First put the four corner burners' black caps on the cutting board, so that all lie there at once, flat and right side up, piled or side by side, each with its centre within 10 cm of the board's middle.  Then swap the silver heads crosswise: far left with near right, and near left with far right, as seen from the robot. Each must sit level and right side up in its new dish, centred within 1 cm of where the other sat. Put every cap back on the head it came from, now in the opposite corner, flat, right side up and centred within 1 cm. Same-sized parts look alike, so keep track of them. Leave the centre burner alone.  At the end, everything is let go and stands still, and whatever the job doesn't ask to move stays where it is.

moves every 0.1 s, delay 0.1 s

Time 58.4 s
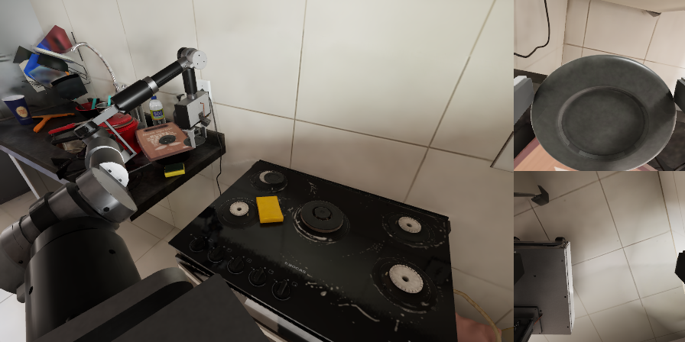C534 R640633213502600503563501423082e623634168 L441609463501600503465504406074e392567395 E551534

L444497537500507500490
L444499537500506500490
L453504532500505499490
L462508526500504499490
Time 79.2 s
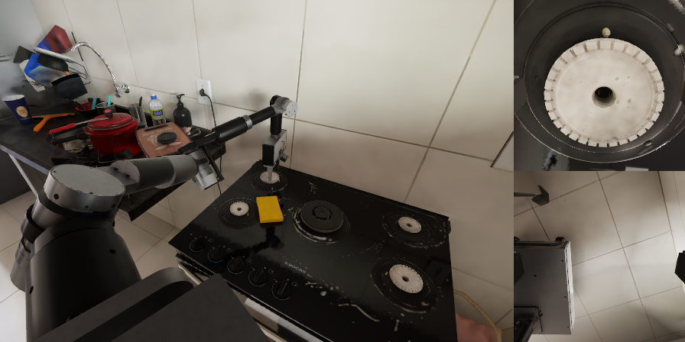C534 R640633213502600503563501423082e623634168 L518647460501600501460501409082e452588402 E551534

L501511499
L500509500
L500507500
L500504500500499500482
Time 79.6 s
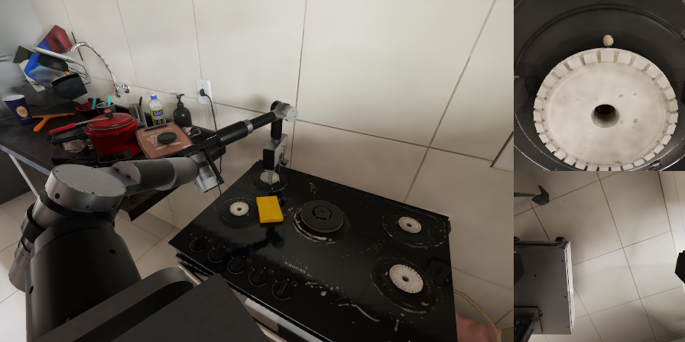C534 R640633213502600503563501423082e623634168 L518651460501600500460501409082e453590401 E551534

L500501500500499500482
L499500500500500500489
L500500500500500500489
L500500500500500500489
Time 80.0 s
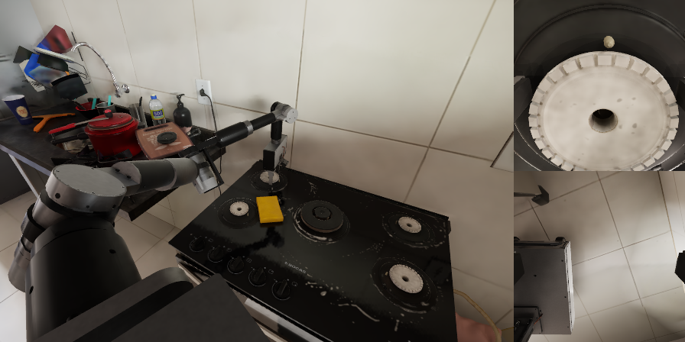C534 R640633213502600503563501423082e623634168 L518652460501600501460501408076e453590401 E551534

hold
L500495500
L500490500
L502481498
L504474497
L516475486
L526479475
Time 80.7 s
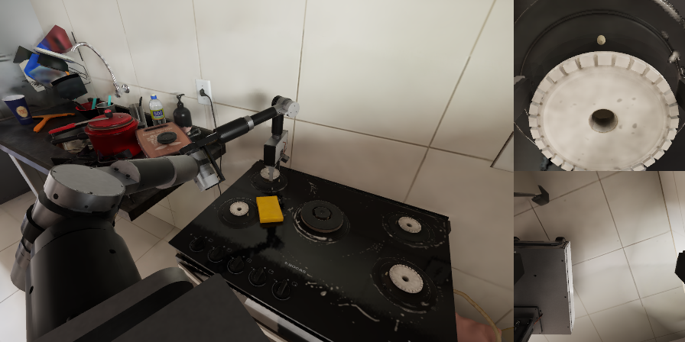C534 R640633213502600503563501423082e623634168 L519645458500600500461500408076e454588401 E551534

L539489462
L546496455
L549499451
L550500451
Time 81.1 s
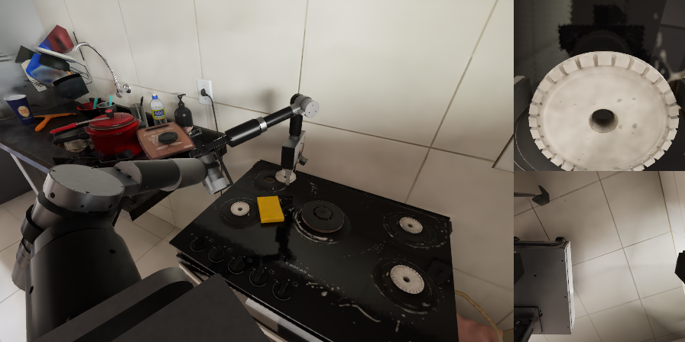C534 R640633213502600503563501423082e623634168 L535640442500600500461501408076e462590399 E551534

L550500451
L550500450
L550499450
L550500449
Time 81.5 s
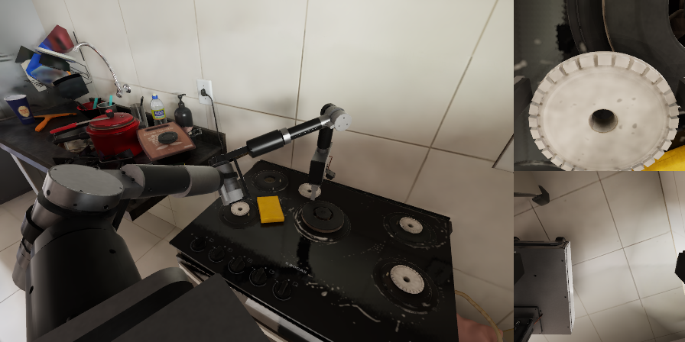C534 R640633213502600503563501423082e623634168 L555641421500600500461500408076e476593393 E551534

L550499450
L551499450
L550499450e546497468
L550499449e546495465
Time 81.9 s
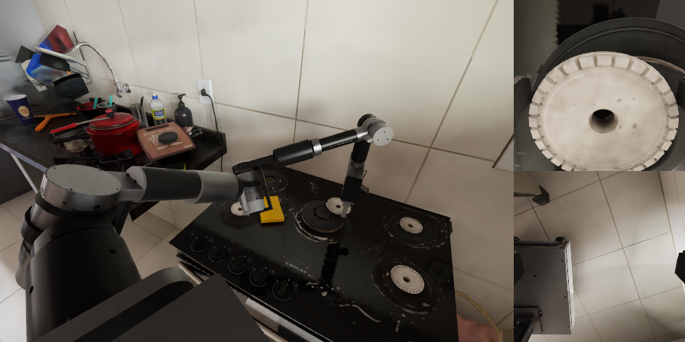C534 R640633213502600503563501423082e623634168 L576641401500600501460500408076e493593383 E551534

L546504453
L540508459
L526516472
L515522483
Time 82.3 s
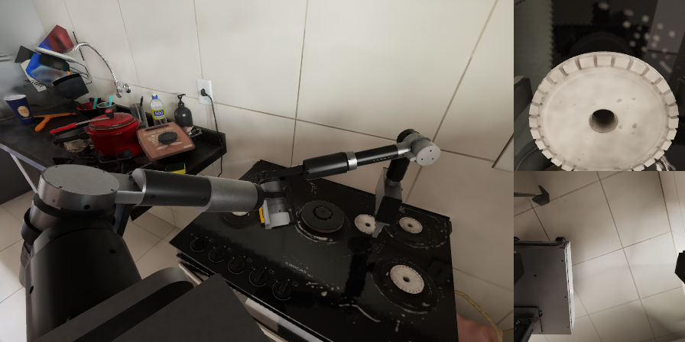C534 R640633213502600503563501423082e623634168 L594644383500600500460500408076e508591371 E551534

L506520493
L501516498
L500512500
L500509499
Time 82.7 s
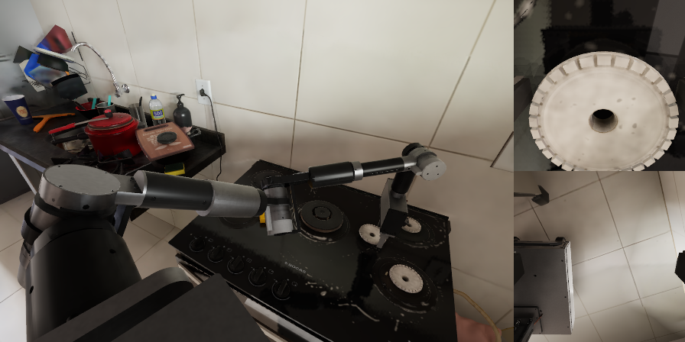C534 R640633213502600503563501423082e623634168 L596651381500600501460501408076e510593367 E551534

L500504499500500500514
L500501500500500500507
Le502502495
Le502502495
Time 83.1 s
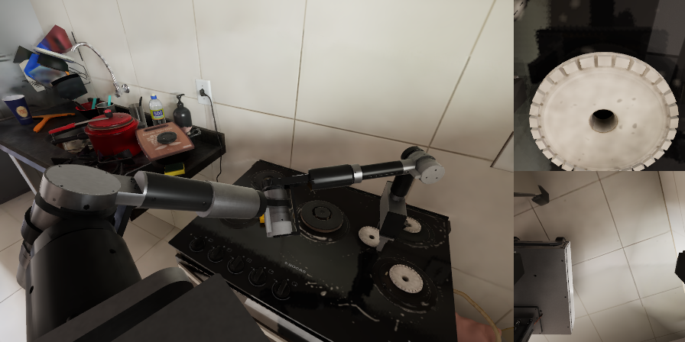C534 R640633213502600503563501423082e623634168 L596653380500600500460501408082e509594367 E551534

hold
hold
hold
hold
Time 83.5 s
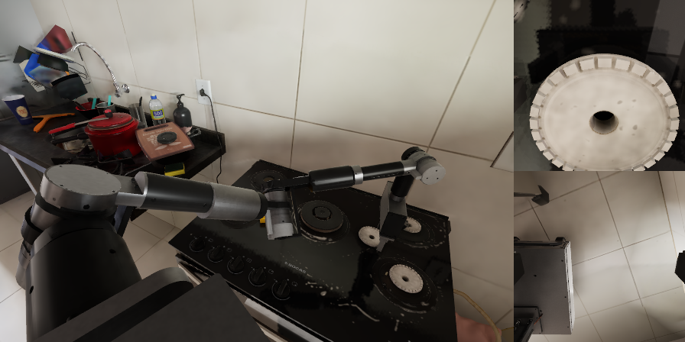C534 R640633213502600503563501423082e623634168 L596653380500600501460501408082e510594366 E551534

L500494500
L500488500
L501479497
L502472493
L506473478
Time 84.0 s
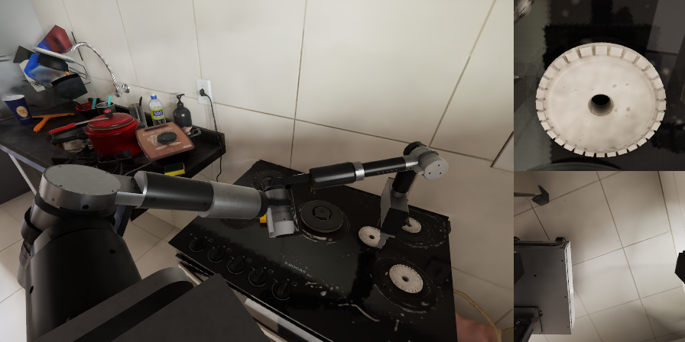C534 R640633213502600503563501423082e623634168 L596648380499600501460501408082e511593366 E551534

L510477464
L513486449
L515492440
L513498444
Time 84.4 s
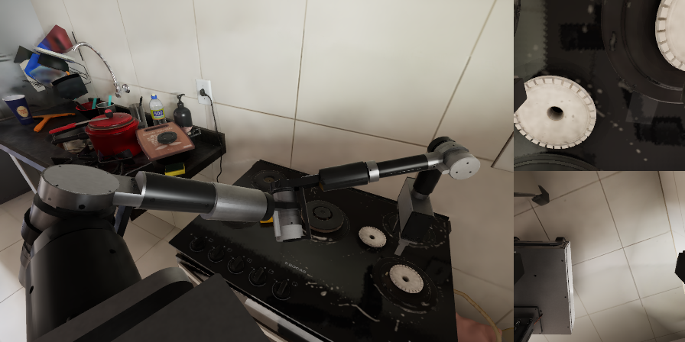C534 R640633213502600503563501423082e623634168 L600639363500600501461501408082e515591360 E551534

L511502452
L507508468
L505513480
L502514491e500501500
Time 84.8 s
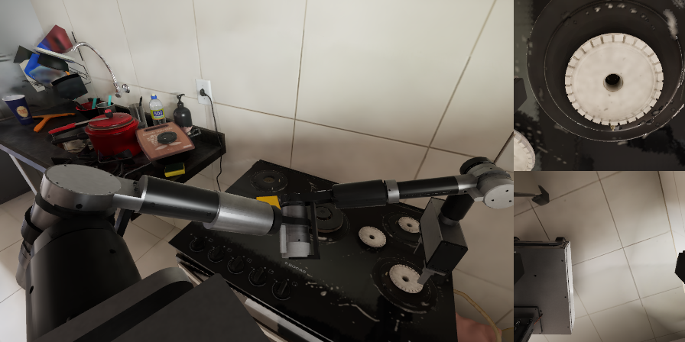C534 R640633213502600503563501423082e623634168 L604640346501600501459501409082e520594352 E551534

L500513497e498499505
L499507502
hold
hold
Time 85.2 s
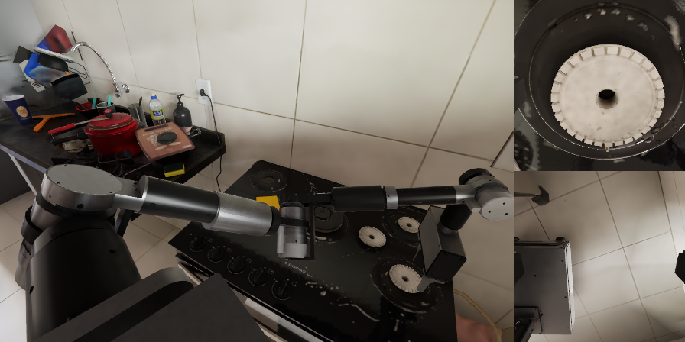C534 R640633213502600503563501423082e623634168 L604645344500600501460501408082e519594353 E551534

hold
L499506499
L498513498
L498514499
L498512500
